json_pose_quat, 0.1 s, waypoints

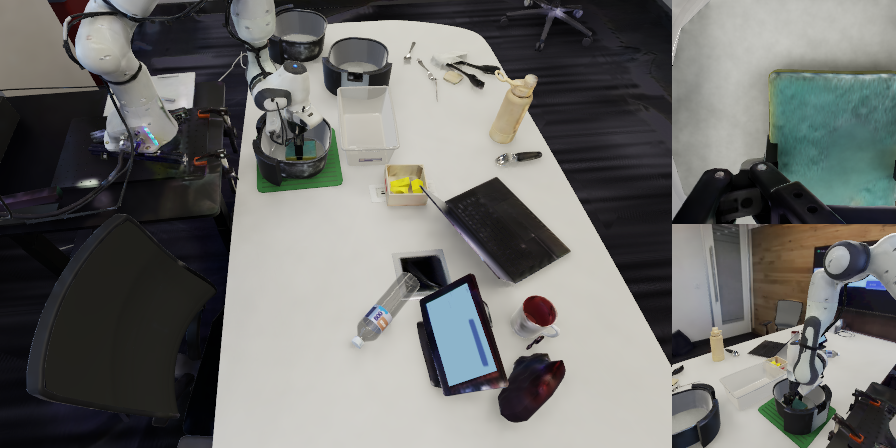R 447 13 31, -5 -2 -100, 8 100 -2, 70. Camera 443 -1034 1120, 7 55 -83, 99 -13 0
{"arm": {"position": [0.447, 0.013, 0.031], "rotation": [0.023, -0.040, -0.999, 0.010], "gripper": 0.070}}

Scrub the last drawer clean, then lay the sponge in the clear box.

{"arm": {"position": [0.468, 0.040, 0.015], "rotation": [0.019, -0.046, -0.999, 0.011], "gripper": 0.031}}
